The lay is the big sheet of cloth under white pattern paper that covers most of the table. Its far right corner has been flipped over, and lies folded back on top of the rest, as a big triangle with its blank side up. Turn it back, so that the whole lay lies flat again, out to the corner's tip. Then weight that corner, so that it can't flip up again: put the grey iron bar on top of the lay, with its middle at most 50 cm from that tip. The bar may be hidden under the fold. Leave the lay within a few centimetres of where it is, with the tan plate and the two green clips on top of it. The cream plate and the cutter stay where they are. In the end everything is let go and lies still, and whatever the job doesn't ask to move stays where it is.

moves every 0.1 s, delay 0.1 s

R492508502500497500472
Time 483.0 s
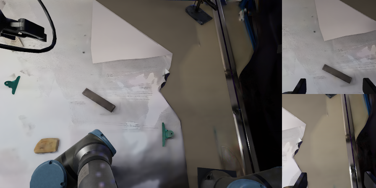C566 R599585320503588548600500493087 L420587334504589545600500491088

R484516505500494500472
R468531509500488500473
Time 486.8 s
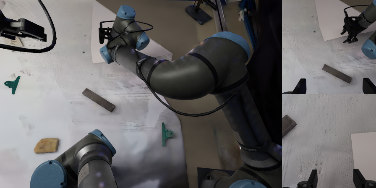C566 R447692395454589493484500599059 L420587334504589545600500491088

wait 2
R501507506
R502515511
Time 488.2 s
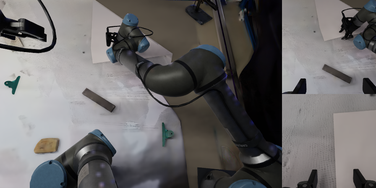C566 R449715411453588492484500599059 L420587334504589545600500491088

R504501502
R504502502
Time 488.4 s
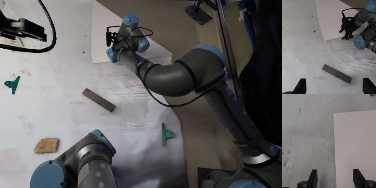C566 R449715411453588492484500599059 L420587334504589545600500491088

R503502501
R502501501
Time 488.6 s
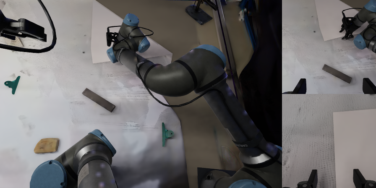C566 R449716411453588492484500599059 L420587334504589545600500491088

hold
hold
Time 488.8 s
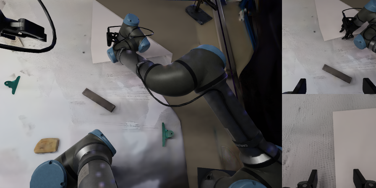C566 R450716412453588492484500599059 L420587334504589545600500491088

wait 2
R500507500
R500513501
R500517501500499499500
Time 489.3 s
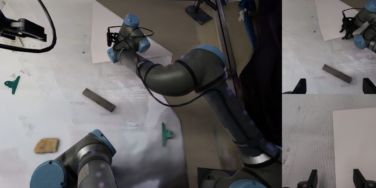C566 R450717412453588492484500599059 L420587334504589545600500491088

R500515502
R500510501
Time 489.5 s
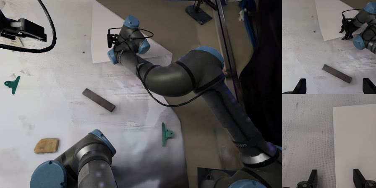C566 R450720412454588492484500599059 L420587334504589545600500491088

R499504500
hold
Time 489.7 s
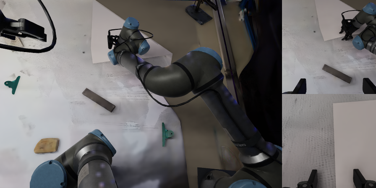C566 R450722412454588492483501599059 L420587334504589545600500491088

hold
R499499500500500500460
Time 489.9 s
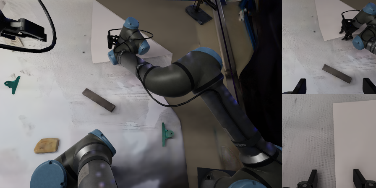C566 R450722412454588492483500599059 L420587334504589545600500491088

R499499500500500500460
R499499500500500500460
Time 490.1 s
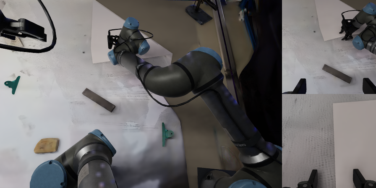C566 R450722412454588492484500599050 L420587334504589545600500491088

R500499500500500500460
R500499500500500500471
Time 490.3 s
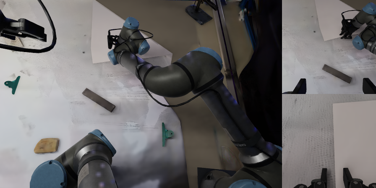C566 R450722412454588492484500599023 L420587334504589545600500491088

R500499500500500500483
R500499499500500500490
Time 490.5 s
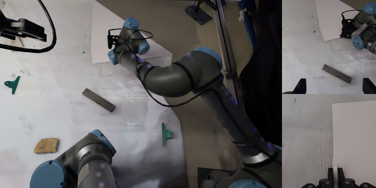C566 R450722412454588492484500599010 L420587334504589545600500491088

R500499499500500500490
R500491500501500503490
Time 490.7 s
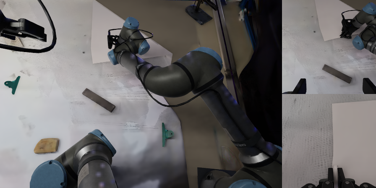C566 R450722412454588492484500599010 L420587334504589545600500491088

R500482500502500505490
R502466501505501510490
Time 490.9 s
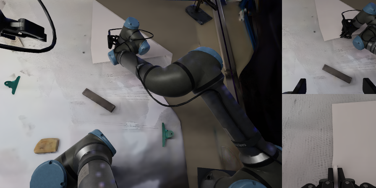C566 R450721412452588493484499599010 L420587334504589545600500491088

R503456502507502513490
R507442506509504518490
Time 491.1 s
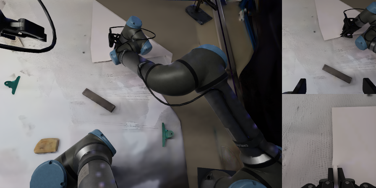C566 R450715412447585496485495599010 L420587334504589545600500491088

R509435509509505520490
R514429514510507522490
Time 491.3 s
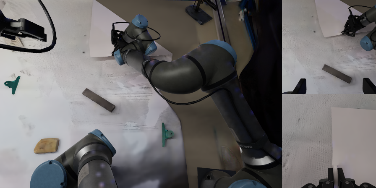C566 R452705413438578502488488599010 L420587334504589545600500491088

R517430517510508521490
R521433522510510521490
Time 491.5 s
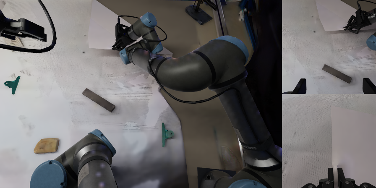C566 R454692416428569510495480598009 L420587334504589545600500491088

R524435525509512520490
R528439529508514519490
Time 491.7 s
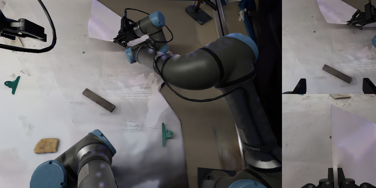C566 R458680420421558519505474597009 L420587334504589545600500491088

R531441531507516518490
R535446535507517517490
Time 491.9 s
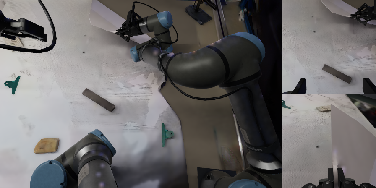C566 R463669426416547529517471594009 L420587334504589545600500491088

R538450538506518516490
R541456542505519514490
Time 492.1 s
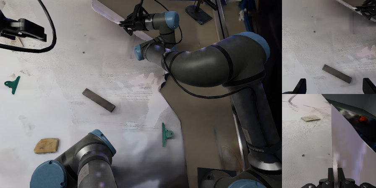C566 R469660432416536541530469590009 L420587334504589545600500491088

R542461544503520514490
R544468547501521512490
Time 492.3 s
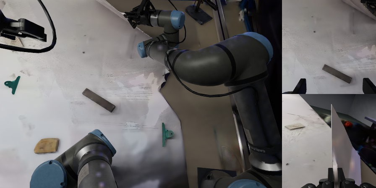C566 R477652440419527552544470585009 L420587334504589545600500491088

R546471548500522511490
R547478550499523509490
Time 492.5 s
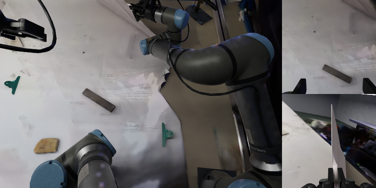C566 R485646448425521563557474578009 L420587334504589545600500491088

R547482550498523509490
R548490552496523508490
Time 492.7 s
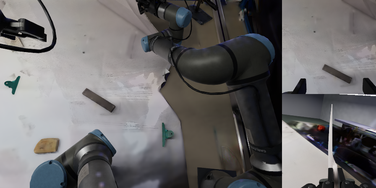C566 R494642458434517573570478568009 L420587334504589545600500491088

R548495552494523507490
R548502553492523505491
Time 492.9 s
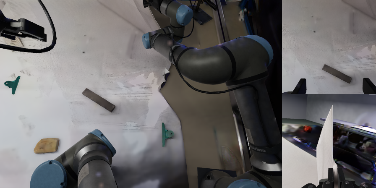C566 R502640467445516582580484558009 L420587334504589545600500491088

R548507552490523504491
R547513550489522503491
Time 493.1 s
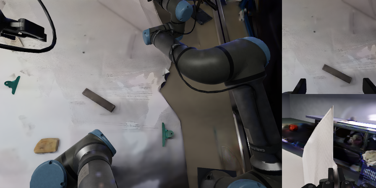C566 R511640477457519588588489546009 L420587334504589545600500491088

R546517549489521501491
R540519542489517500491
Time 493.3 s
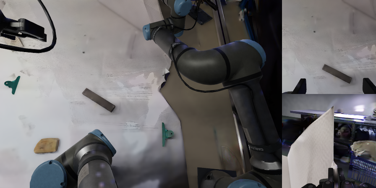C566 R520643486469525592594493533009 L420587334504589545600500491088

R534519535490514499491
R524516524493510500491
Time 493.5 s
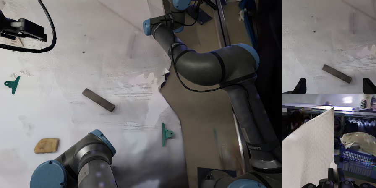C566 R527646494479531593597495524009 L420587334504589545600500491088

R519512518495508499491
R511506509497504500491
